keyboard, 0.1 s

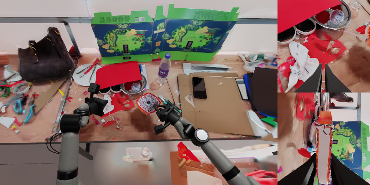R 105 682 346, -71 22 66, -16 -98 15, 21. L -149 657 361, 44 62 65, 89 -22 -40, 5. Base. Camera 790, 2 84 54, 100 -3 0

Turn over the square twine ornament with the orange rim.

R> x13 L> x1
